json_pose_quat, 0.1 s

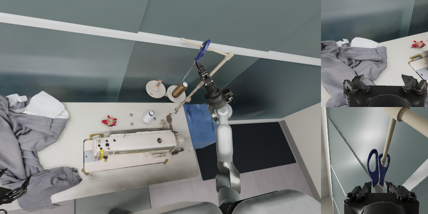R 624 -250 556, 58 64 51, 79 -28 -55, 32. L 292 449 198, 75 -33 -57, -38 -92 2, 89. Camera 154 213 1092, 39 -39 -84, -17 -92 35
{"right": {"position": [0.624, -0.250, 0.556], "rotation": [0.601, -0.494, -0.036, -0.628], "gripper": 0.032}, "left": {"position": [0.292, 0.449, 0.198], "rotation": [0.100, 0.871, -0.168, 0.451], "gripper": 0.089}}

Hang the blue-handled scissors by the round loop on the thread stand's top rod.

{"right": {"position": [0.621, -0.253, 0.555], "rotation": [0.600, -0.491, -0.031, -0.630], "gripper": 0.000}}
